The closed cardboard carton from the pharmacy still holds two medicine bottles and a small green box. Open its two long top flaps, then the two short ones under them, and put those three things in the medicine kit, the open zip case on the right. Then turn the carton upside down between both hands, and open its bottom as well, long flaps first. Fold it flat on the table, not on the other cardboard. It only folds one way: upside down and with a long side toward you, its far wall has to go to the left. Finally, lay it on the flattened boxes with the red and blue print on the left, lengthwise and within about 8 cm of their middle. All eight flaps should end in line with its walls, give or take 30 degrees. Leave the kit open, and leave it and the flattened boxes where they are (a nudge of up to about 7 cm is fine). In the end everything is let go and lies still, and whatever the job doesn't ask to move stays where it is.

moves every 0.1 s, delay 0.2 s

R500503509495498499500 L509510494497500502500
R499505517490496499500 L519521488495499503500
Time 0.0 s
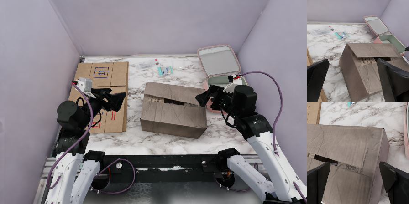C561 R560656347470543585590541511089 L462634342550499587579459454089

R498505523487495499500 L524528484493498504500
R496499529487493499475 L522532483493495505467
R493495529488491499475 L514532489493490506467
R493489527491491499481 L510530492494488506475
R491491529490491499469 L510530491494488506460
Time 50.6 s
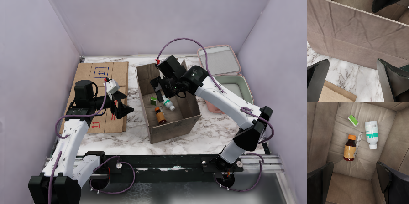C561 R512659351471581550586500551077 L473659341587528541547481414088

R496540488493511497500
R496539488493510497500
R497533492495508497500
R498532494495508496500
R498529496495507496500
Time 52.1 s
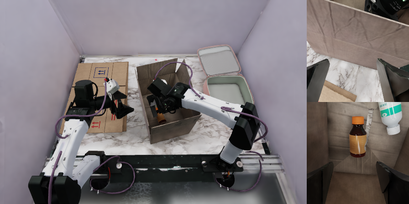C561 R509683341482590540593502536077 L473659341587528541547481414088

R503513499498502496500
R503511499498502496500
R504511499498502496500
R504510499498502496500
R504507499499501497500
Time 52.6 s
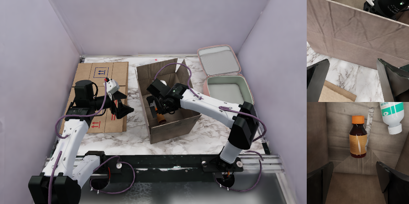C561 R509684341483591539594502535077 L473659341587528541547480414088

R504503498
R504501498
R502500498
R502500499
R502499499
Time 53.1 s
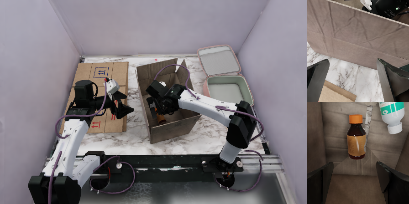C561 R509687341486591538594500534077 L473659341587528541547480414088

hold
hold
hold
hold
hold
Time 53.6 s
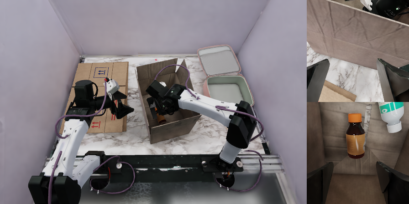C561 R510687341487592538594499534077 L473659341587528541547480414088

R499514503
R498529505
R496539508
R492540512
R489535515502500503500
R488528515503500504500
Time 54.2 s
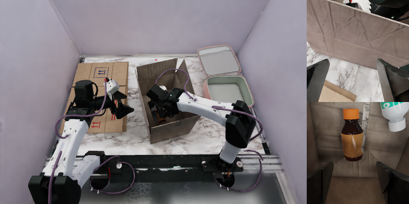C561 R512695340490593536594497534077 L473659341587528541547480414088

R490522515503500504500
R491518514503499504500
R493515513502499504500
R494513511502499503500
R494512510502499503500
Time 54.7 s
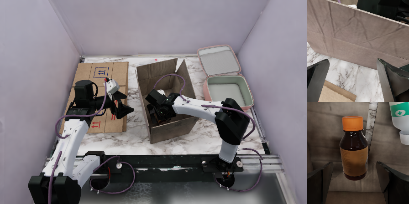C561 R510705341489592537594498533077 L473659341587528541547480414088

R494512509501499502500
R495512508
R496513508
R496509508501499502460
R497506507501499502460
